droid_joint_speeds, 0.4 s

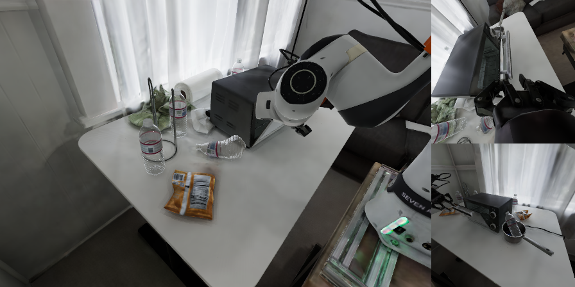R joints 13 -10 14 -161 -64 125 -2, 357 -3 176, 27 -71 -65, -92 1 -39, 36. Camera 135 572 530, 52 -57 -63, -69 -72 7

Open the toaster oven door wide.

[0.09, 0.13, 0.19, -0.02, -0.01, -0.13, 0.53, 0.59]
